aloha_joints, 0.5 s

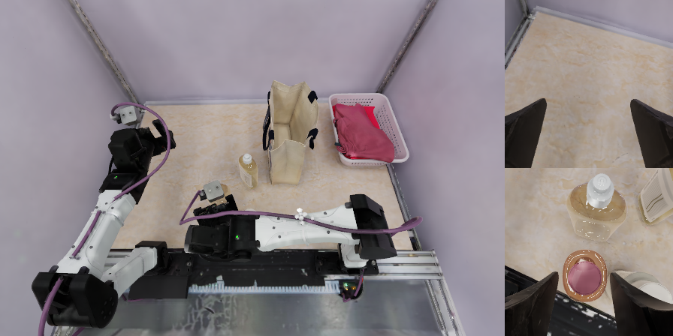R joints 90 100 82 -42 50 51, 114 95 186, 75 32 -57, 40 -91 2, 59. L joints -2 57 45 -3 -10 -12, 358 313 260, 95 14 -27, 18 -97 16, 91. Camera -111 -22 854, 50 3 -86, 0 -100 -3
[-0.036, 1.001, 0.784, -0.047, -0.175, -0.217, 0.99, 1.572, 1.746, 1.431, -0.740, 0.874, 0.892, 0.65]

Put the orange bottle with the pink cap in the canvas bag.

[-0.036, 1.001, 0.784, -0.047, -0.175, -0.217, 0.99, 1.572, 1.748, 1.437, -0.746, 0.877, 0.899, 0.00]
